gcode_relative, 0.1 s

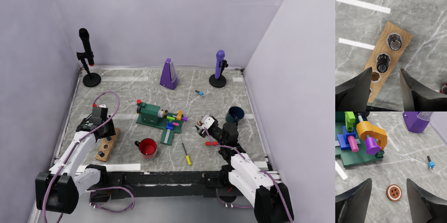R 266 -186 136, 72 65 -24, 68 -60 43, 58. L 224 294 98, 48 11 -87, 24 -97 1, 47. Camera -165 17 978, 51 -4 -86, -2 -100 3

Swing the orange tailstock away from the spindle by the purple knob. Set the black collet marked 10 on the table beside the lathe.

T1 G91 G1 X-0.5 Y2.6 Z-3.2 A-1.2 B-0.4 C1.1 S52.8
T2 G91 G1 X0.0 Y0.0 Z0.0 A0.0 B0.0 C0.0 S46.4
